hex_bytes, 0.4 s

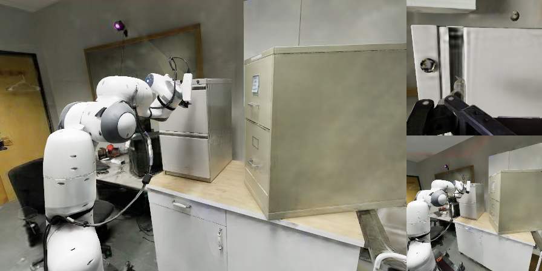R -69 58 1180, 49 26 83, -12 96 -24, 88. Camera 640, -1 24 97, 100 5 0

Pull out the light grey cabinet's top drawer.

7FE801812800800800001
